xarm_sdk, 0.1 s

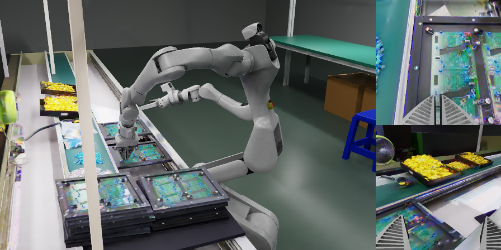R 512 -250 108, 94 -4 -33, -4 -100 2, 118. L 372 252 11, 31 -36 -88, -76 -65 0, 7. Base. Camera -536 1758 806, 34 -87 -34, -93 -36 0
right.set_servo_cartesian([512.4, -250.0, 107.6, 176.8, -70.7, 0.8])
right.set_gripper_position(833)
left.set_servo_cartesian([372.1, 252.1, 11.1, -179.9, -28.7, -49.4])
left.set_gripper_position(50)
base.move(0.0, 0.0, 0.0)

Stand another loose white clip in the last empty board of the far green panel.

right.set_servo_cartesian([512.3, -250.0, 107.9, 176.6, -70.8, 1.1])
left.set_servo_cartesian([372.8, 252.1, 10.0, -179.9, -28.8, -49.4])
left.set_gripper_position(0)
